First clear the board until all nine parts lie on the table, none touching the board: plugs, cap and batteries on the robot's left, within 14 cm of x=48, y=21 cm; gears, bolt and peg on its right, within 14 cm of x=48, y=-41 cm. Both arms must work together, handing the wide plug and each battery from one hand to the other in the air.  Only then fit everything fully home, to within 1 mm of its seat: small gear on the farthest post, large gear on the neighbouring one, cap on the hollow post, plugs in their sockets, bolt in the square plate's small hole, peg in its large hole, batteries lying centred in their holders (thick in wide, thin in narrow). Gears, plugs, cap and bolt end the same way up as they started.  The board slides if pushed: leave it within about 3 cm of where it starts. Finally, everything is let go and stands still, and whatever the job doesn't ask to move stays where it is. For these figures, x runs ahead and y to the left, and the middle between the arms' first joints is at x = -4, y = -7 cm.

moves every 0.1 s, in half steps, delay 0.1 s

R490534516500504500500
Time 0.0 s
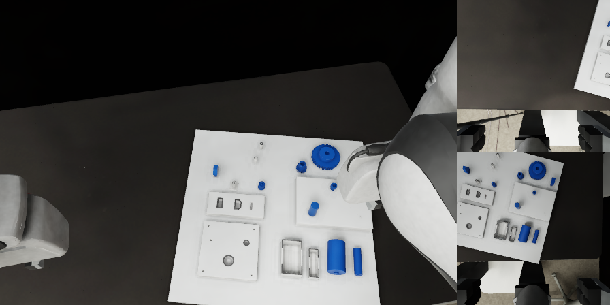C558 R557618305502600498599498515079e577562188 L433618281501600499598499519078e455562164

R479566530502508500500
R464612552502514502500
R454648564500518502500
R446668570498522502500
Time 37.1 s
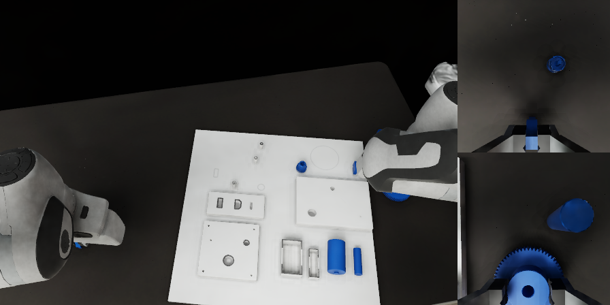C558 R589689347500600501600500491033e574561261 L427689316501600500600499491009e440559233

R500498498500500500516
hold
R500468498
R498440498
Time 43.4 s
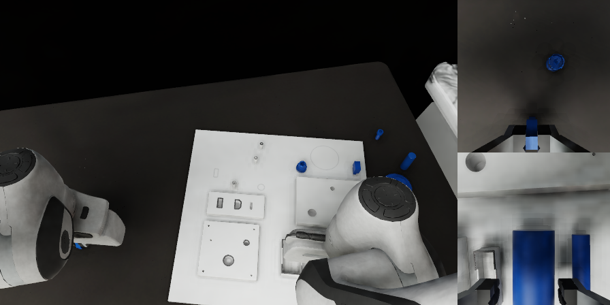C558 R549687304500600501599500486048e568552227 L427689316501600500600499492009e440558232

hold
hold
hold
hold
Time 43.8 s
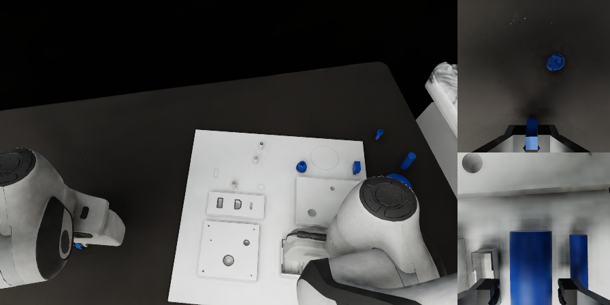C558 R550687304500600501599500485048e568552227 L427689316501600500600499492009e440558232

R500498498500498500460 L500500500500500500519
R500498500500498500460 L500500500500500500519
R500498500500498500467 L500500500500500500518
R500498500500500500468
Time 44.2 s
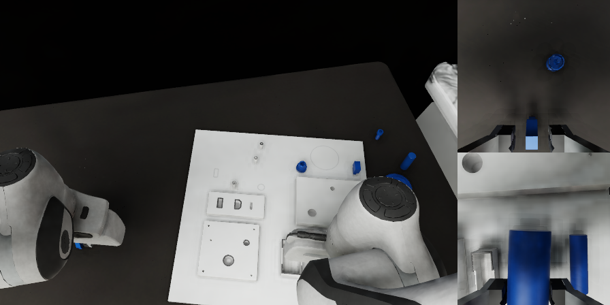C558 R550687304500600501599500486033e568552227 L427689316501600500600499492028e441558232

R498478500500496500468 L500474500
R498456500500494500490 L500450500
R471438512498478500490 L512438509490484500500
R444424525498462500490 L524432520478468499500
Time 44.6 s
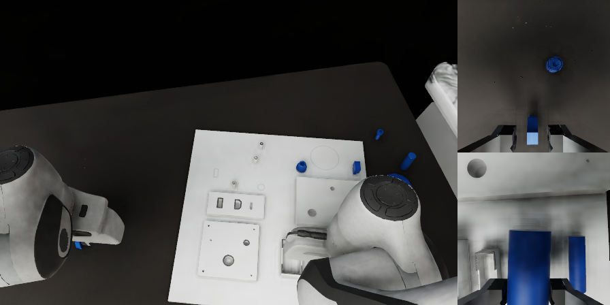C558 R549686304500600502599500487033e568552225 L427687316500600500600500493026e441558231

R403432545498444500490 L545438538467450499500
R371448558496432499490 L562446556460440496500
R354468569494426499490 L573460569457434491500
R347484576490424498490 L577472578454432486500
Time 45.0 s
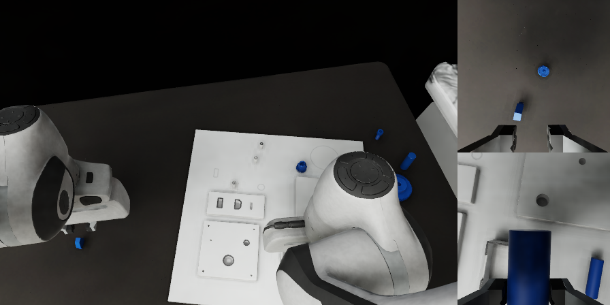C558 R537675310500600505599499512033e568553222 L433676318503599486599499517026e443557229

R345498584488424497490 L575484581453430482500
R344506587486424497490 L574492585454430478500
R342508589486424497490 L573494589454430474500
R342508591489424496490 L573492589457430472500
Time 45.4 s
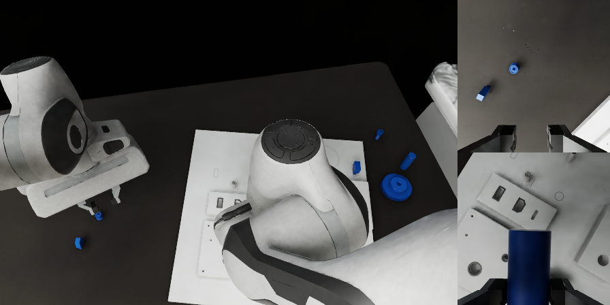C558 R515672320499600506588498548033e563553234 L445669327520593470586498551026e442561238

R344508589489424496490 L571490589460432469500
R346508588489426496490 L572486585464434468500
R364508581491434496490 L561488576470442469500
R378508574491440496490 L553490569473448472500
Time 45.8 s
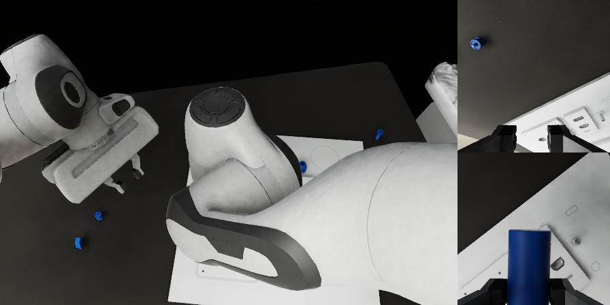C558 R493670331499600505565497576033e556557248 L456666337546582466562497578026e439567248

R405510562491452496490 L539494555479460475500
R424510549491462496490 L529498545484468480500
R452512535493476494490 L516502532488482487500
R471510522493484494490 L508506522491490492500
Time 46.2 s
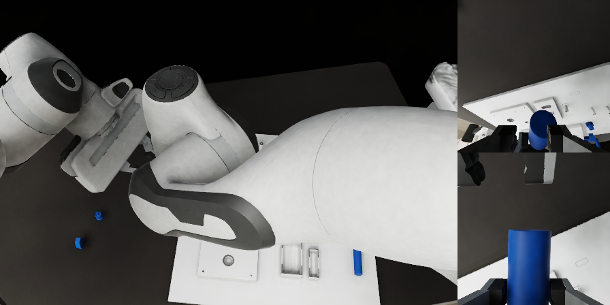C558 R480670338498600504547498588033e550562258 L463663344562573471544498590026e438570252

R485510513493490494490 L503506515495496495500
R490508508493492496490 L501508513495498497500
R493506505493494496490 L500508510
R493506505493494496490 L500510510
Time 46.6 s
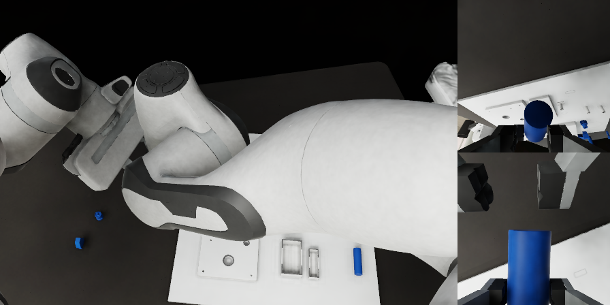C558 R478670340499600503544498590033e549564261 L463663345564572472541499591026e437571253

R493506505495496497490 L500510510
R495506505 L500508508
R497504503 L501504506
hold
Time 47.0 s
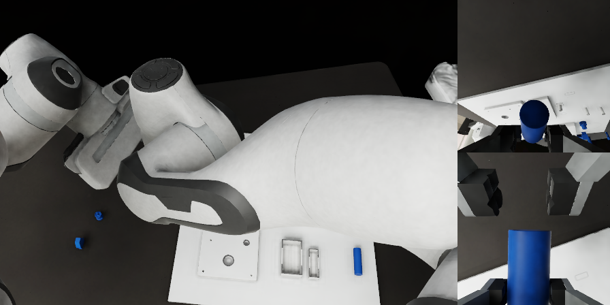C558 R477671340500600501542499591033e548564262 L463664346564571471541500591026e437572254

hold
L500496498
L499498496
R501498496 L499498496
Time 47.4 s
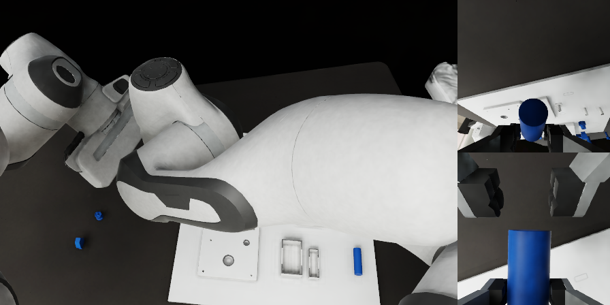C558 R477672341501600500542499591033e547565262 L464664346565571471541500591026e437573255

R501498496 L499498496
R501498496 L499498496
R503498497 L499498496
R503498497 L499498496
R503498497 L499498496
R503498497 L501498496
R503498497 L501498496
R503498497 L501498496
R503498497 L501500496
L501500496
L501502496
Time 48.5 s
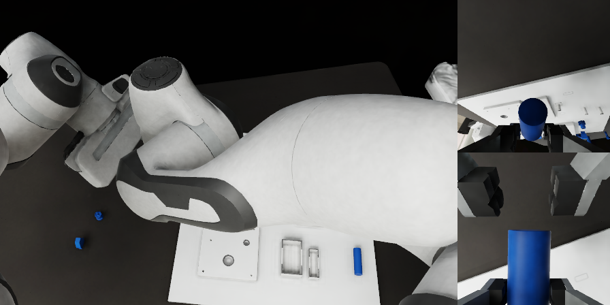C558 R477671341500600500542500591033e547565262 L463664346565571471541500591026e437572255

L501502496
hold
hold
hold
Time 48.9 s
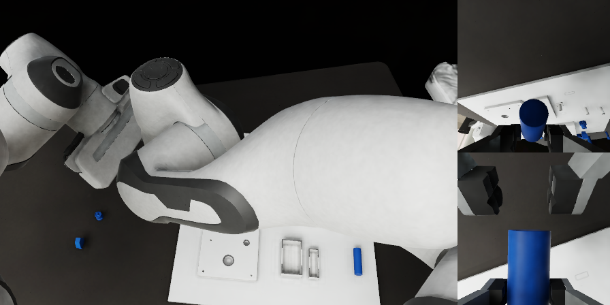C558 R477671340501600500542499591033e548565262 L464664346564571470541500591026e437572255

hold
hold
L500502502502500500524
L500502502502500500524
L500502502502500500513
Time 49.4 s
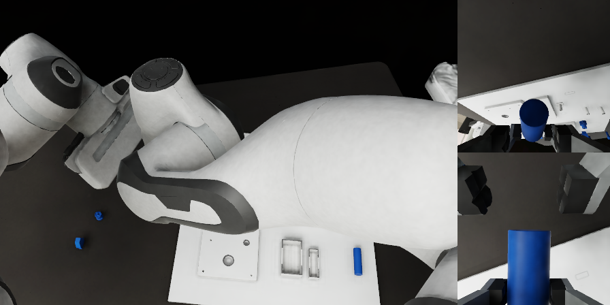C558 R478671340501600500542499591033e548564262 L464664346564571470541500591044e437572254

hold
hold
hold
hold
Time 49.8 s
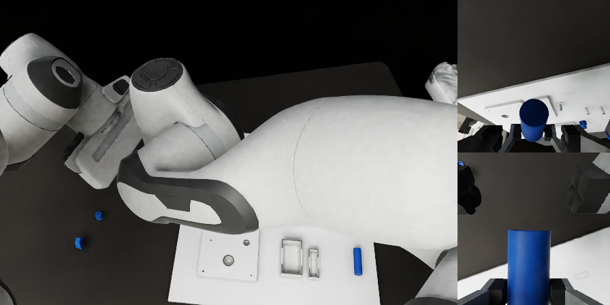C558 R478671340501600500542499591033e548564262 L464664346564571471541500591049e437572254

hold
L513514495
L525526489500502498500
L534534485
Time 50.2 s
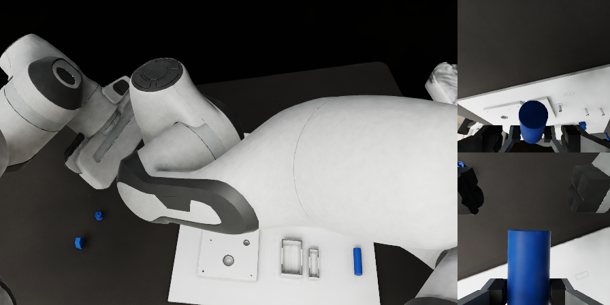C558 R478671340501600500542499591033e548564262 L464665346564571471541500591049e437572254

L538536486
L531532488
L524526493501502496500
L515518497
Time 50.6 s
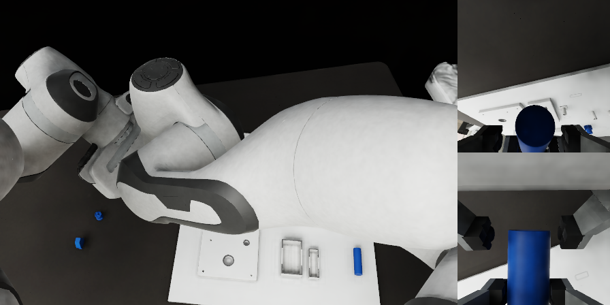C558 R477671340501600500542499591033e548564262 L469669343564571470541501591049e438572255

L508510502
L503506505
L503506507
L503504507
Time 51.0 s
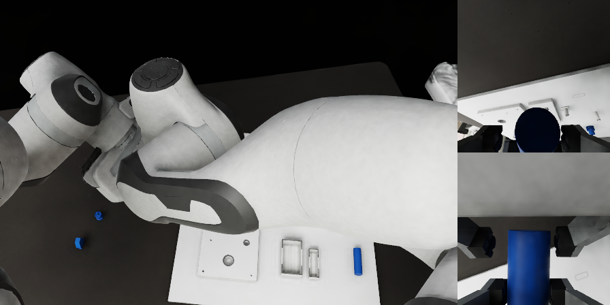C558 R477671340500600500542499591033e548564262 L470670342565570470541500591049e438572255

L503504505
L503506505
L503506505
L501506504
L501504504
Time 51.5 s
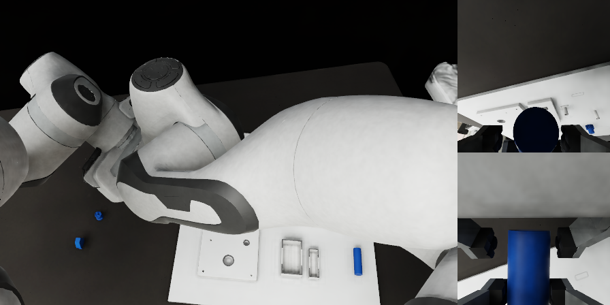C558 R477671340500600500542499591033e548564262 L470671342565570470542499591049e438572255

L501502504
L501500504
L499498506
L499498506
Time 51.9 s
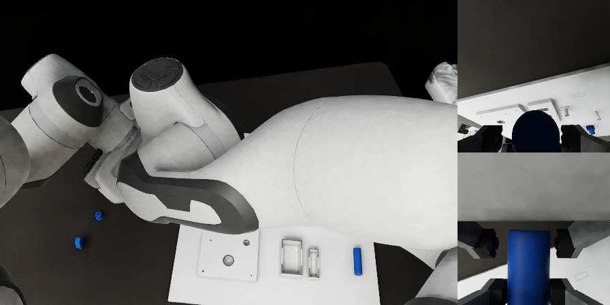C558 R477671340500600500542499591033e548564262 L470671342565570470542499591049e438573255

L499498504
hold
hold
hold
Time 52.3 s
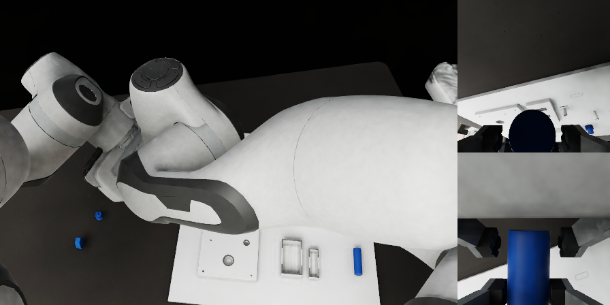C558 R477671340500600500542499591033e548564262 L470671343565570471542499591049e438573255

hold
L498500500498500500460
L498500500500500500460
L498500500500500500466
L498500500500500500468
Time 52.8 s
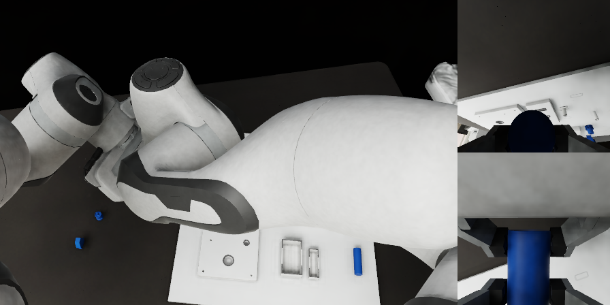C558 R477671340500600500542499591033e548565262 L470671343565570470542499591033e438573255

L498500500500500500468
L498500500500500500468
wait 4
R500500500500500500514
R500500500500500500514
R500500500500500500514
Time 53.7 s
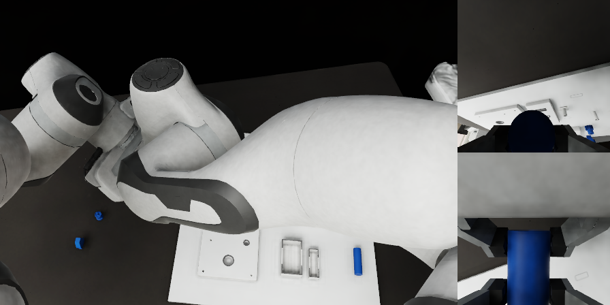C558 R477671340500600501542499591037e548565262 L470671343565570471542499591033e438573256

hold
L502498498
L504498499
L504498499
L504498499
L502498498
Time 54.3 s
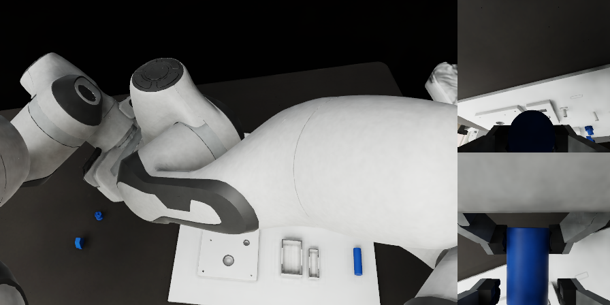C558 R477671340500600500542499591047e548564262 L470671343565570471542499591033e438573256

R502476498 L482498506
R504452499500502500500 L462500516
R543458481500518500500 L429508516
R582470460500536500500 L403518512
R628490435498554498500 L374530506
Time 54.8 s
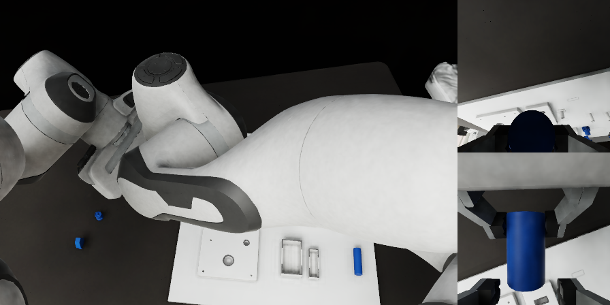C558 R479669341499600501545500589047e549563260 L466671345566570472541498591033e437574256

R659504417498566498500 L356538502
R671512408502572498500 L350540503497502503490
R676512403504576499500 L352538503
R675512398504576499500 L364536504
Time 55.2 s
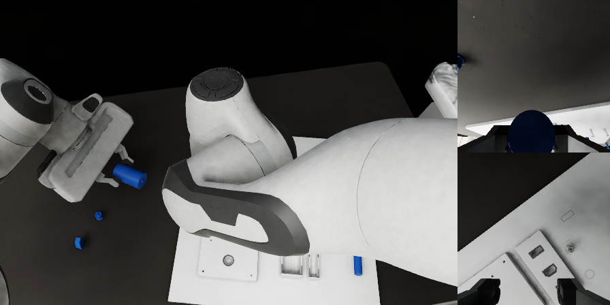C558 R500671333500600498569501572047e556558250 L446676346567570473539498592033e431578259

R673510398504576499500 L374534504497504503490
R671510399504576499500 L389530505497504503490
R670510401506578499500 L397528505497504503490
R666510404506576499500 L411526504497506503490
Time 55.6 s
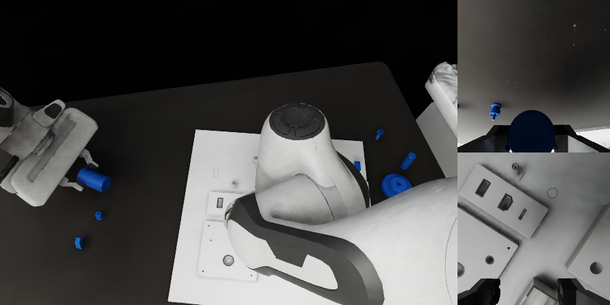C558 R525675321501600498590500543047e564554236 L428680346567570474539497592033e424583261

R661512406506576499500 L422526502497506503490
R643510414506568501500 L447534501497506503490
R627508423506562501500 L467540501497504503490
R597504439506550501500 L482540498495504503490
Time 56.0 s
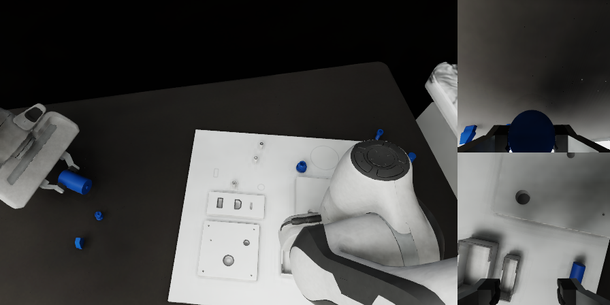C558 R549679309501600498600500509047e569553223 L418684347567570474539497592033e420587264

R572500450506540499500 L488536497497504503490
R542496468506526499500 L488524499497504503490
R519494479504516499500 L486514499499504506490
R506492489504510499500 L485506501499504506490
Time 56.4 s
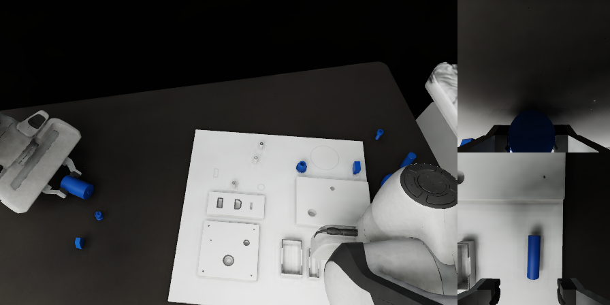C558 R560680303500600499600500492047e570553215 L418689346567569473539498592033e419590265

R501494494502508498500 L486502499499504506490
R501494494502506498500 L488504499499504506490
R501496494 L488504497499504506490
R501496496 L490504498
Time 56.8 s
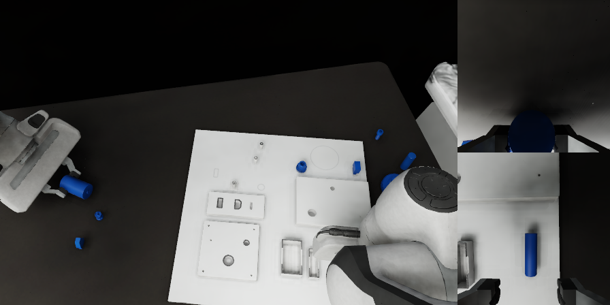C558 R561680302500600500599500489047e570553214 L417689347566569472540498592033e419591265

R501496496 L494502499
hold
hold
hold
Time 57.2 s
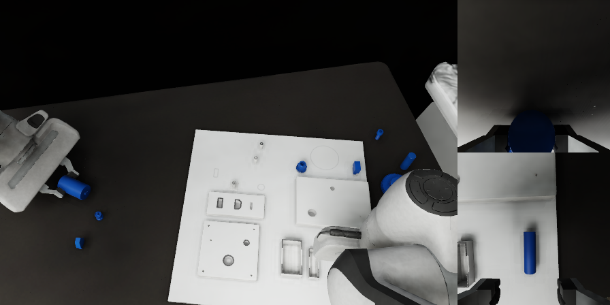C558 R561679302500600501599500487047e570554212 L416689346565570472541499591033e419591266

hold
hold
hold
R498522502500500502482
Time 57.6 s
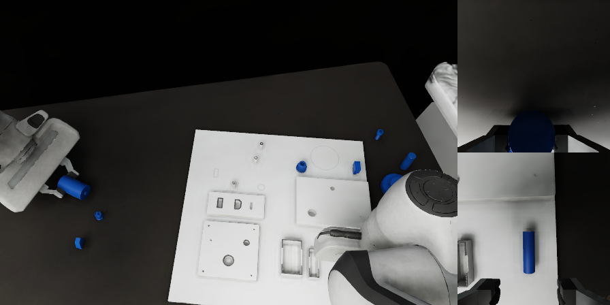C558 R561679302501600501599499488047e570554212 L416689346565571472541499591033e419591266

R498542502500500502482
R498556502
R498564502498500500508
R497558503
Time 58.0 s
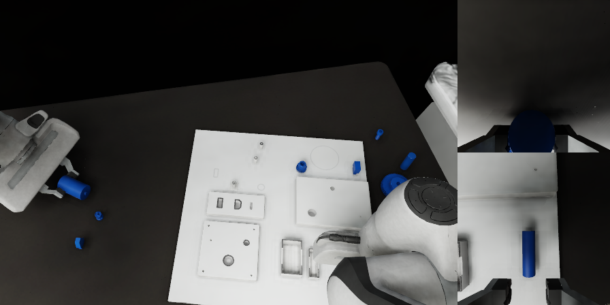C558 R561683301500600502599500488028e570553215 L416689346565570472541499591033e419591265

R499548506
R498534508
R498522508
R498514510
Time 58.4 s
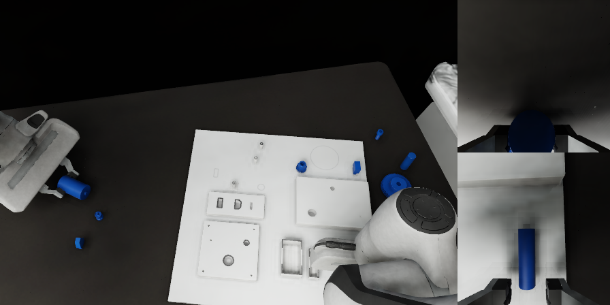C558 R561688301500600501599500488028e570552223 L416689346565570472541499591033e419591265

R498508510
R498506510
R498506510
R498506510
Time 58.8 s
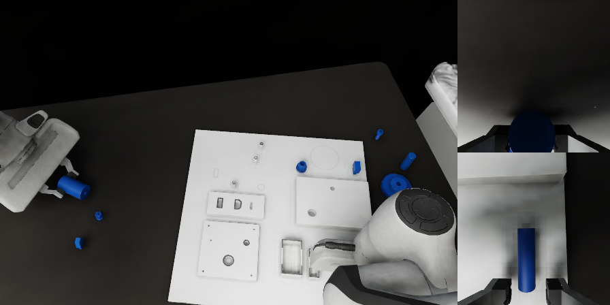C558 R561689301500600501599500488028e569552224 L416689346565570472541499591033e419591265

R498506508
R499504506
R499502504
hold
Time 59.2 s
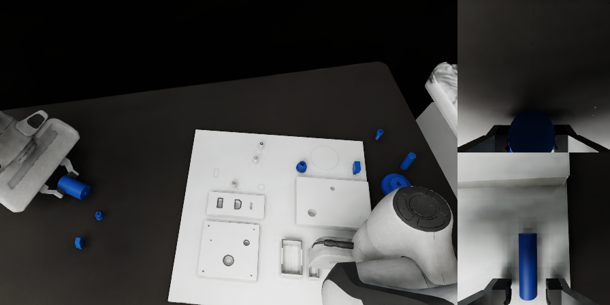C558 R561690302500600501599500488028e569552226 L416689346565570472541499591033e419591265

hold
hold
hold
R502498498
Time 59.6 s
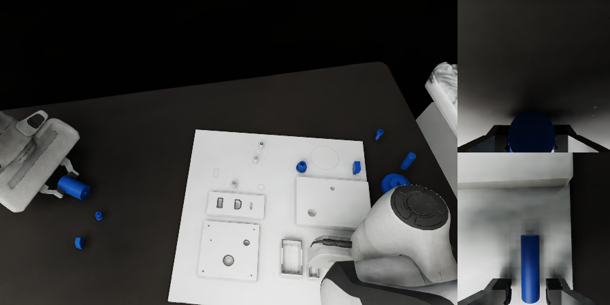C558 R560690302501600501599500488028e569552227 L416689346565570472541499591033e419591265

hold
hold
hold
R500498498500498500472 L500500500500500500518
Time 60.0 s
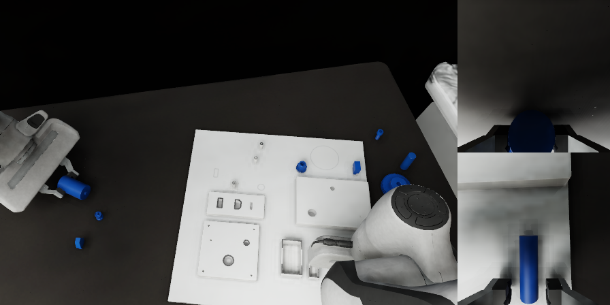C558 R560690302501600501599499488028e569552227 L416689346565570472541499591033e419591265

R500498498500498500472 L500498500500500500518
R500498498500498500486 L500498500500500500518
R500498498500498500486 L500496502
R500476498500496500486 L499472504
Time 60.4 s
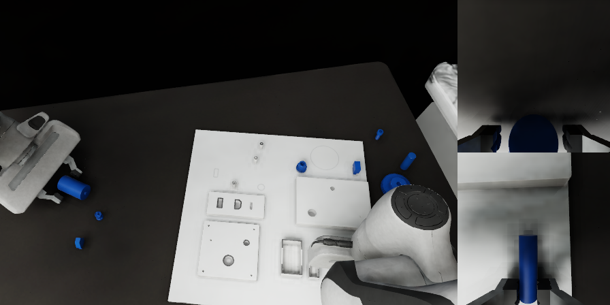C558 R560690302501600501599499488014e569552227 L416691346565570471541500591051e419591266

R498452500500492500490 L499448504
R462434514498476500490 L501430504
R428422530498460500490 L504416499
R381434548498444502490 L528414494
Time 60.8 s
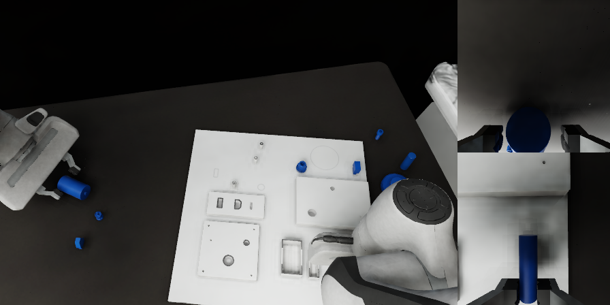C558 R559685304501600502600499493014e569552223 L416687347565571472541499591049e419590265

R352452560496434501490 L551418490
R334474567494430501490 L584430487
R329490572492430500490 L610438483
R328502578490428500490 L627444480
